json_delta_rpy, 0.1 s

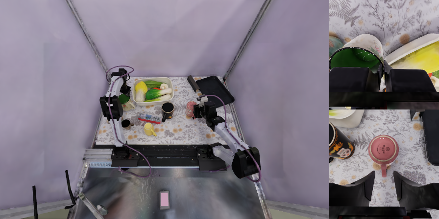R 294 -218 139, 78 25 -57, 30 -95 -1, 48. L 454 335 121, 17 25 -95, 90 -44 5, 6. Camera -181 11 972, 51 1 -86, 1 -100 -1

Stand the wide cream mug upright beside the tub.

{"right": {"position": {"x": 0.3, "y": 0.2, "z": -2.8}, "grip": 0.54}, "left": {"position": {"x": -0.2, "y": 0.0, "z": -1.5}, "rotation": {"roll": 0.1, "pitch": 0.0, "yaw": 0.0}, "grip": 0.00}}
